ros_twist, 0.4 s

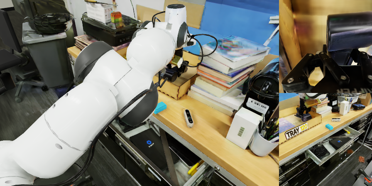R 789 205 61, 21 6 -98, -13 99 3, 50. Camera 85 -325 573, 53 60 -60, 75 -66 0

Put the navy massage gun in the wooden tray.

twist: {linear: {x: 0.001, y: 0.001, z: 0.004}, angular: {x: -0.01, y: -0.01, z: 0.00}}
gripper: {position: 0.072}
